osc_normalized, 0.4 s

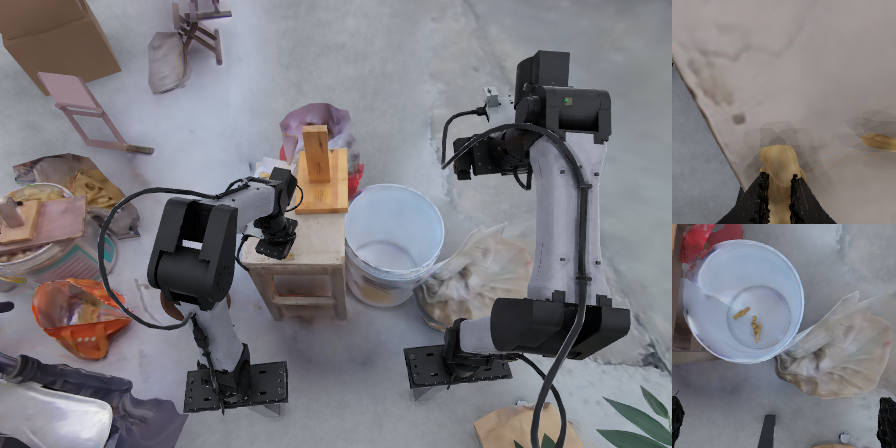R 277 -275 312, 46 -1 -89, 0 -100 1, 94. L 296 129 16, 0 0 -100, 91 -42 0, 13. Camera -141 19 834, 53 -3 -85, -10 -100 -2

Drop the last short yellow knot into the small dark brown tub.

[0.000, 0.000, 0.000, 0.000, 0.000, 0.000, -1.00, -0.002, 0.013, 0.228, 0.001, 0.004, -0.001, 0.76]
